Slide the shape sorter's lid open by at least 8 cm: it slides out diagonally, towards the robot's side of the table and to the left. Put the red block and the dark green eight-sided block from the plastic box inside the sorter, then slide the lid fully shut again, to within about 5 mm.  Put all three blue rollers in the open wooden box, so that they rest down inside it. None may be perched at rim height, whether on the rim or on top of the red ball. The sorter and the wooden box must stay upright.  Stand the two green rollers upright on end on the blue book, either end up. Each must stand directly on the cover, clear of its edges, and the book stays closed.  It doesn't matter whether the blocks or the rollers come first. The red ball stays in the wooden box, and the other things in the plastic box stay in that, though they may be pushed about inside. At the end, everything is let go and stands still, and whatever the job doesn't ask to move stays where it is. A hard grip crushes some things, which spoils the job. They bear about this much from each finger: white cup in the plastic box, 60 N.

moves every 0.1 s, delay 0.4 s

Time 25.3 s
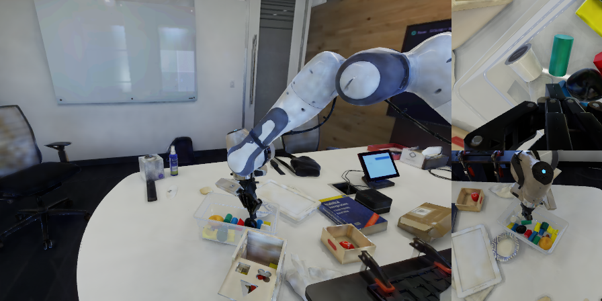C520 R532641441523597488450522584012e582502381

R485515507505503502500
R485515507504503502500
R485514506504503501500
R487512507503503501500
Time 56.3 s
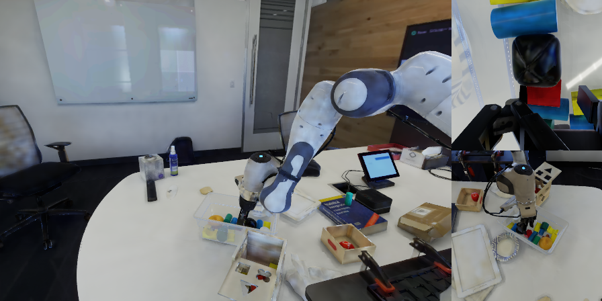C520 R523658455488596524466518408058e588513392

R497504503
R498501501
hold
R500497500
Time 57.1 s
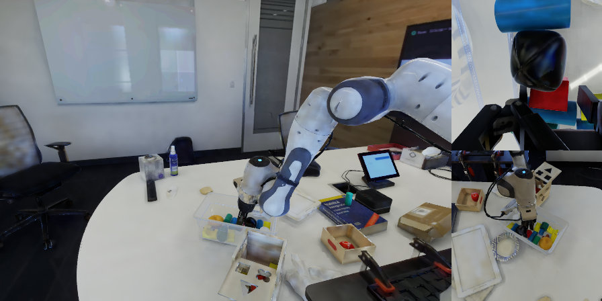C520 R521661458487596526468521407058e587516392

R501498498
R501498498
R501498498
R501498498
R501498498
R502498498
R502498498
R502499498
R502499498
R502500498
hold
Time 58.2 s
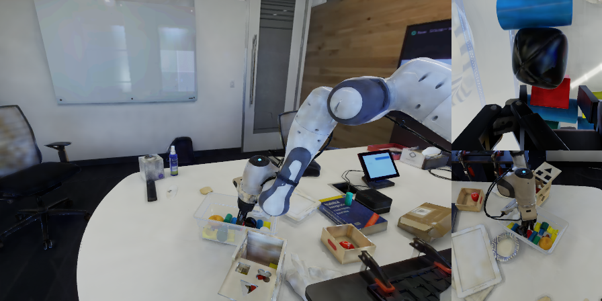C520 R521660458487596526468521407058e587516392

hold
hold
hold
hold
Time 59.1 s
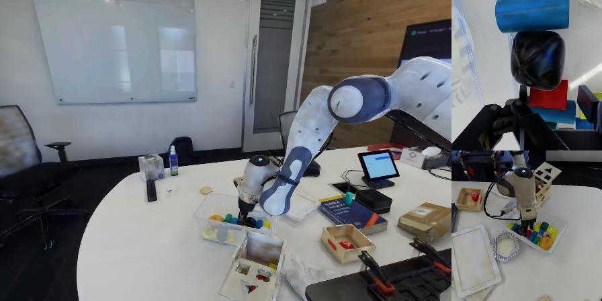C520 R522660457487596526468520407055e587516392

R500500500500500500460
R500500500500500500460
hold
hold
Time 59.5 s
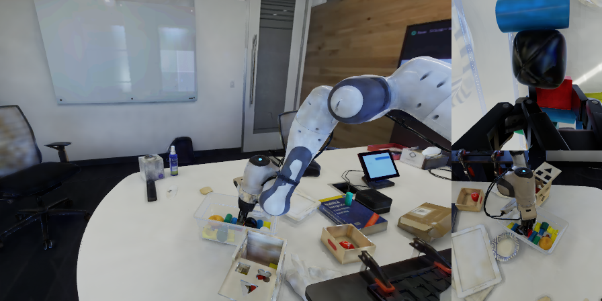C520 R522660457487596526468521407041e587515392

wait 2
R501492499
R502484498
R503461497
R503441497
R505428487500504502490
R508423475499508502490
R512430455498514504490
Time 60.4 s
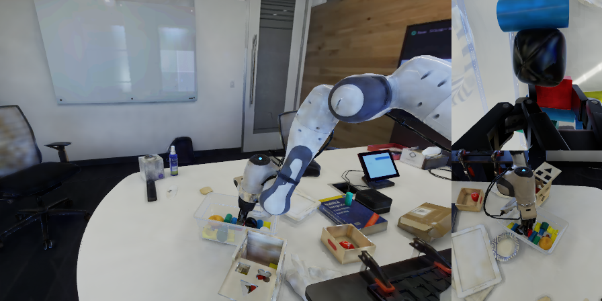C520 R522657457487596526468521407041e588512391

R515438439497519505490
R516452436497519505490
R515462439498518506490
R514469445498517506490
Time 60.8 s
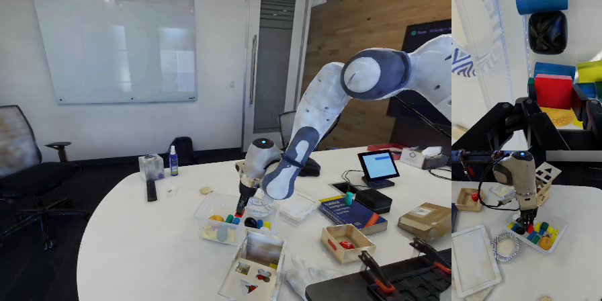C520 R521637456485595528462521410041e591497385

R512478462499513505490
R510481464499512505490
R509482464500513506490
R508482459500514506490
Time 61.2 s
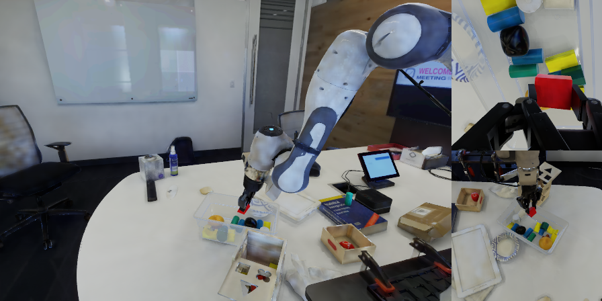C520 R525625438485595529445517418041e592483373

R504485466500511505490
R503486463500511505490
R504486462500512506490
R506487458500514506490
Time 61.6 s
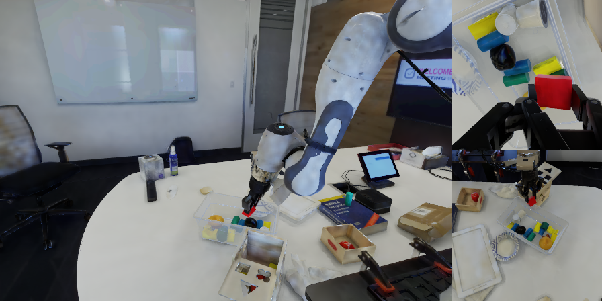C520 R528621427485594530434513426040e592476362

R503489466500510505490
R502492464500511505490
R502495464501512506490
R503496463501513506490
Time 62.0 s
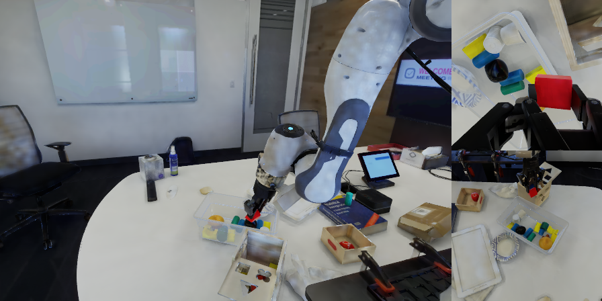C520 R531618416485594532424510435040e591472351

R501497469501510505490
R499500474501509505490
R498502481502507505490
R497503486502507504490
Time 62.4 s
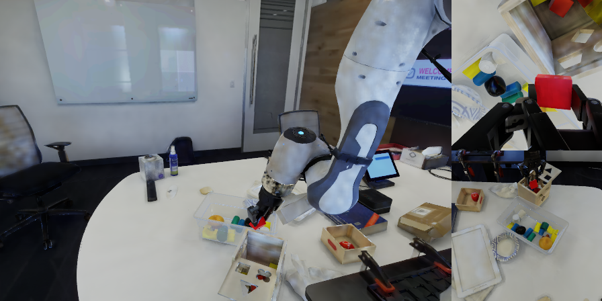C520 R533617403485593533416506446040e591470339

R495503489502505504490
R493503493503504503490
R492502496503503503490
R492502498503503502490
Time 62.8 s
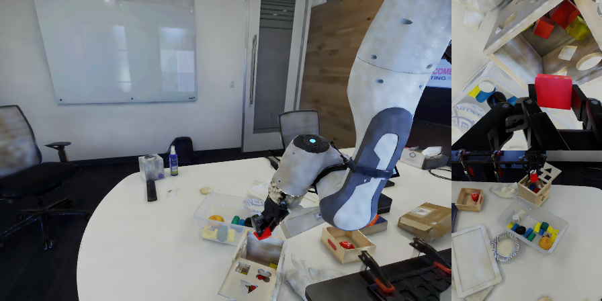C520 R536618393485593533411502454040e590470331

R491501499503502502490
R491501499503502503490
R491501499503501503490
R490500501503501502490
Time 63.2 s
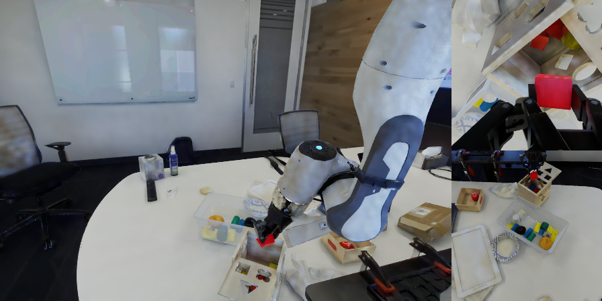C520 R537620389485593534409500459040e590470327

R490499504503500502490
R489498506503499501490
R489498507503499501490
R489498508503499501490
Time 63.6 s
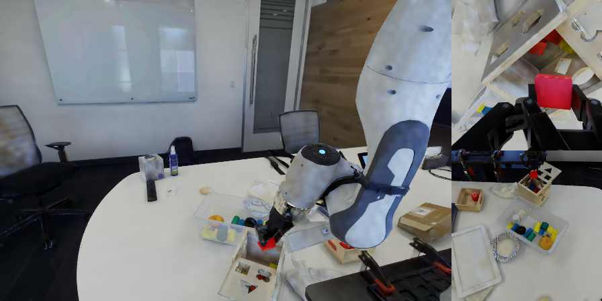C520 R538621386485593534408499462040e589471324

R489498507503498501490
R489498507503498501490
R490499506503498501490
R493499505
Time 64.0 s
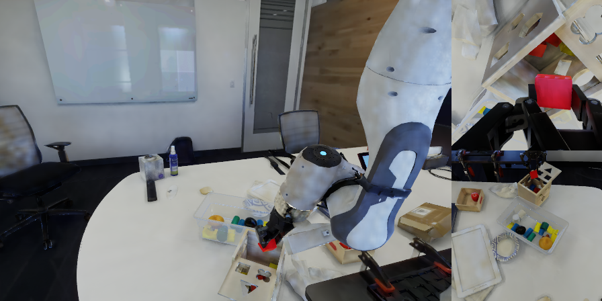C520 R538621386485593534407499463040e589471324

R496500503
R499500502
hold
hold
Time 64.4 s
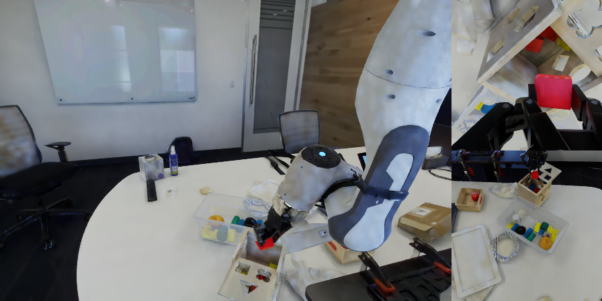C520 R535620387483592536408498462040e588472322

hold
hold
hold
R500506501499501500490
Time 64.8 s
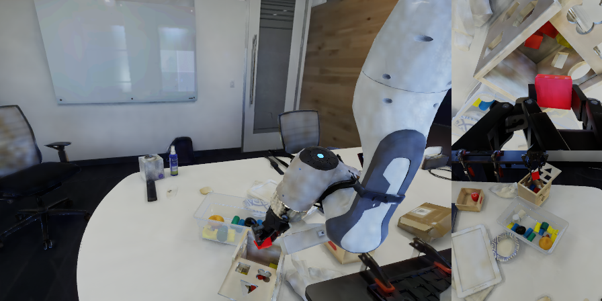C520 R535621388483591537408499461040e587473322

R500513504499502501490
R498527510
R495539515
R494537514
R492542515
R490543513
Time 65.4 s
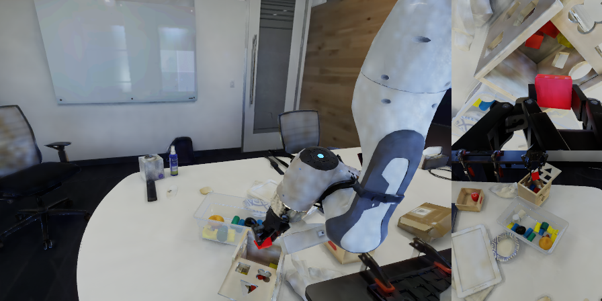C520 R535622389483591537408498461040e585475323

R490539509
R491537509
R492534507
R493528504499502501490
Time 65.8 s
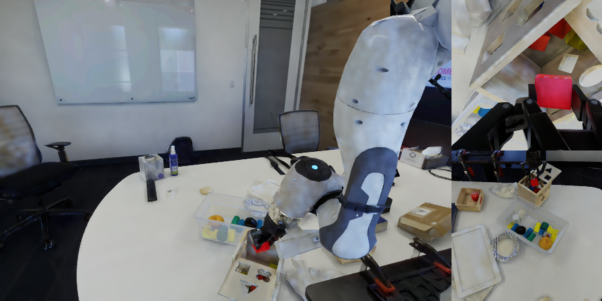C520 R534631394483591537408499461040e577482327

R494526503498503501490
R495523501498503501490
R496521500498503501490
R497519499498503502490
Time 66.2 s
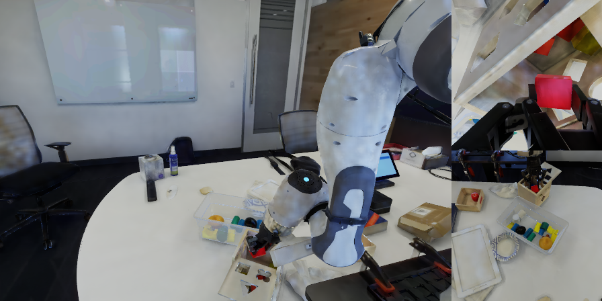C520 R532639397483591538408500460040e572489330

R498518499498503502490
R498518498498503501490
R498518499498503501490
R498516498498503501490
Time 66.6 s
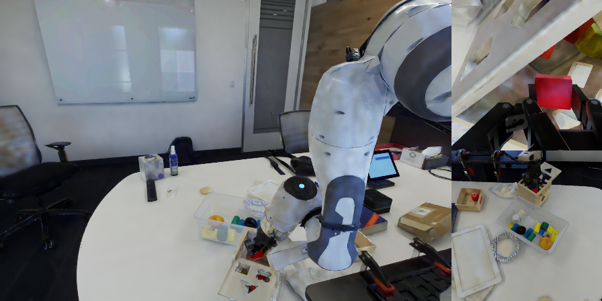C520 R531643399483591538408500461040e569493331

R498513497497503501490
R499511496497503501490
R499509495497503502490
R500508495497502501490
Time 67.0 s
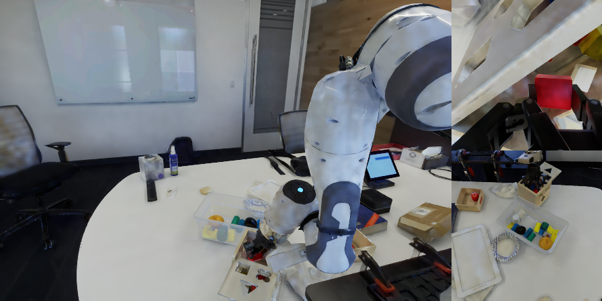C520 R531645400483591539408500461040e567496332

R500508494498502501490
R500508495
R500505497
R500503499
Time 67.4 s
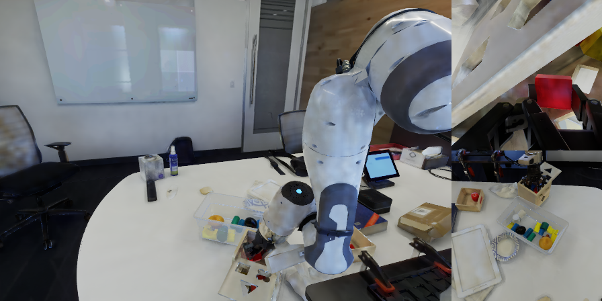C520 R531646400483591538408499461040e567497333

R500501500
hold
hold
hold
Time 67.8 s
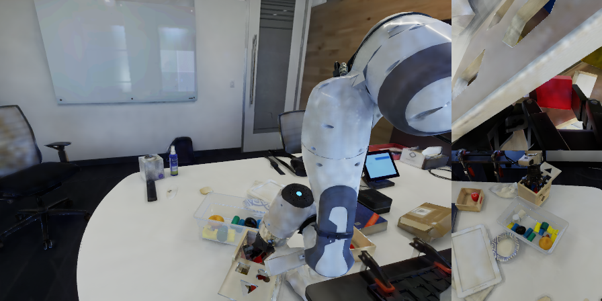C520 R531648399483591537407498463040e566498333

hold
R500500499499500500514
R500500499499500500507
R500500500500500500507
R501499500
hold
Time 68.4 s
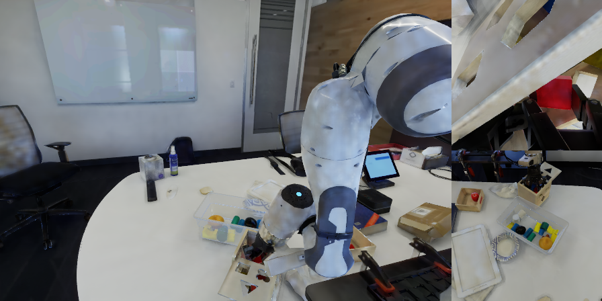C520 R531648399483591537407498463040e566498334

hold
hold
hold
hold
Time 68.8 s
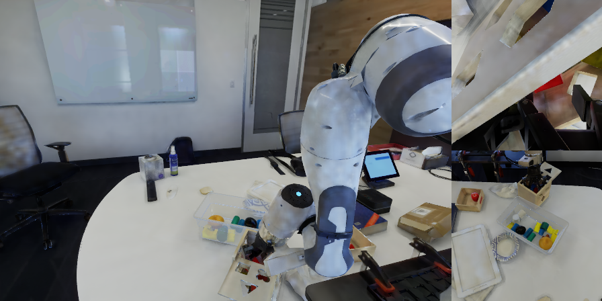C520 R531648399483591537407498463047e566498334

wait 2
R503492495
R506485492
R510466484
R514447478
R513432480498502500500
R512424484496503498500
R504435501493505497500
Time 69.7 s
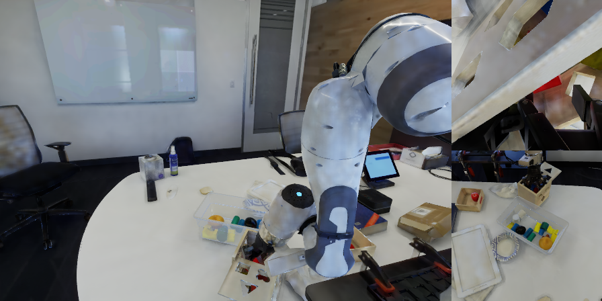C520 R531647398483591537408498462047e568495332

R497448516491506497500
R491460529490506497500
R492474527493504498500
R485479531493503498500
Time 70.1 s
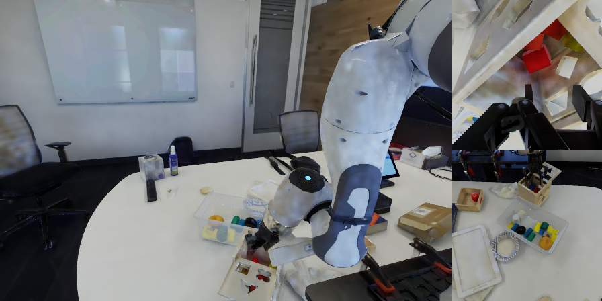C520 R531630394483591537406497465047e577483330

R481483532492503497500
R476484535491504497500
R479485530493503498500
R478485533493503498513
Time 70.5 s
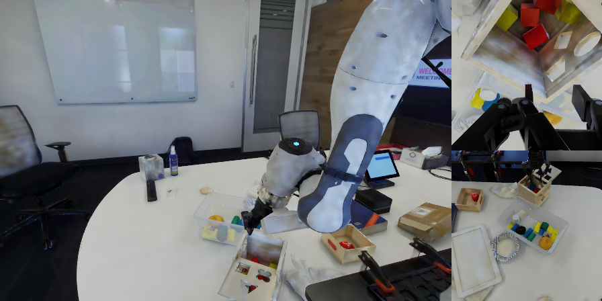C520 R529621402486594531404495472047e587473338

R478487532492504498513
R474488535491505497512
R479491529493503498500
R478500532492504498500
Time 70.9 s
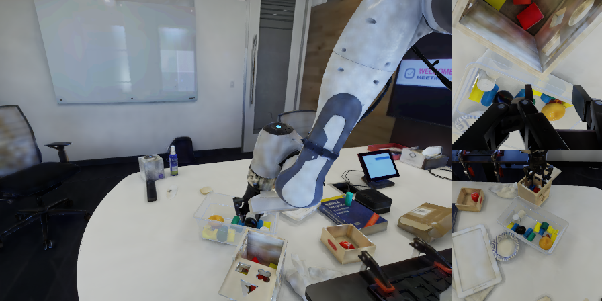C520 R524617411489596526403495478049e590472347

R477511533491505497500
R473519538489506497500
R477518531492504497500
R478528528491504498500
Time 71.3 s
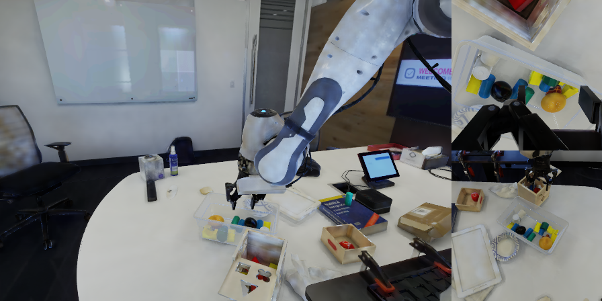C520 R519612420492598520401495484061e590473354

R479537524491505498500
R478544523489506498500
R482537519491504498500
R483540518492503499500
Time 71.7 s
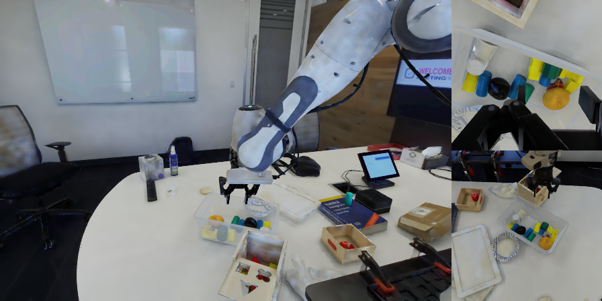C520 R514615429495599513400496491061e586480360

R483543517491504499500
R483545516491504499500
R485539514492503499500
R486536513492503500500
